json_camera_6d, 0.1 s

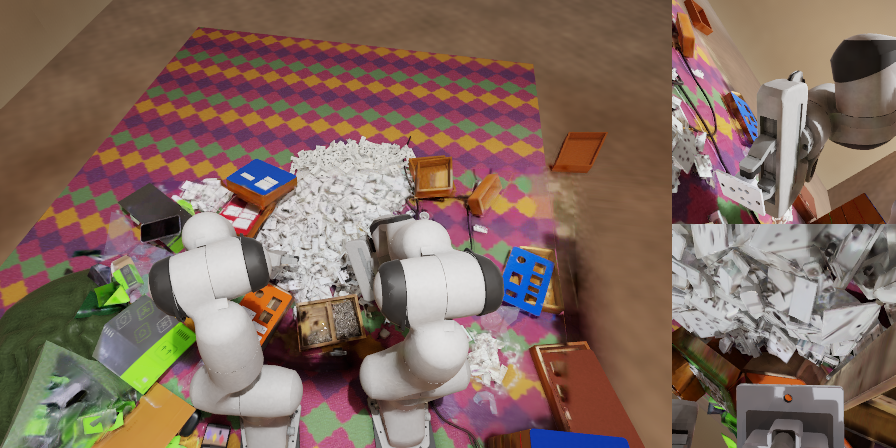R 34 163 1209, -84 29 45, 34 94 2, 33. L -129 113 1170, 99 12 3, 3 -2 -100, 73. Camera 1265, -1 -57 -82
{"right": {"position": [0.034, 0.163, 1.209], "rotation": [0.418, -0.169, 0.893, 0.336, 0.942, 0.021], "gripper": 0.033}, "left": {"position": [-0.129, 0.113, 1.170], "rotation": [0.124, -0.992, 0.022, 0.032, -0.019, -0.999], "gripper": 0.073}}

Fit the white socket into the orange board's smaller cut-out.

{"right": {"position": [0.006, 0.146, 1.196], "rotation": [0.270, -0.083, 0.959, 0.180, 0.983, 0.034], "gripper": 0.000}, "left": {"position": [-0.129, 0.113, 1.170], "rotation": [0.124, -0.992, 0.023, 0.032, -0.019, -0.999], "gripper": 0.073}}
